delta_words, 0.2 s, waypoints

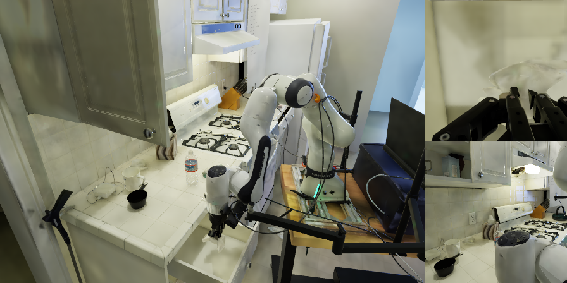R 24 843 794, 2 100 0, -45 1 -89, 13. Camera 780, 0 43 90, 100 0 0

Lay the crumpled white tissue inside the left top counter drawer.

R left 12 down 76 near 4 tipleft 1 close 13
